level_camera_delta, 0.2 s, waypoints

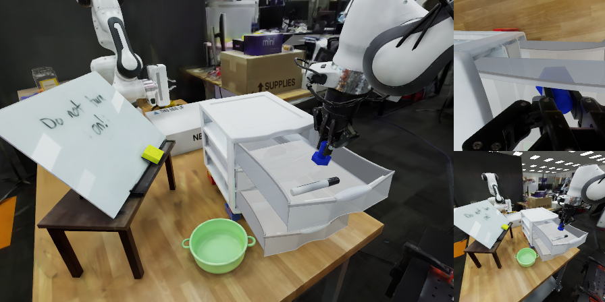R 238 324 569, -7 98 17, 36 18 -92, 23. Camera 594, -2 49 87, 100 4 0

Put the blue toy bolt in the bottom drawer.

R498503499499500499477
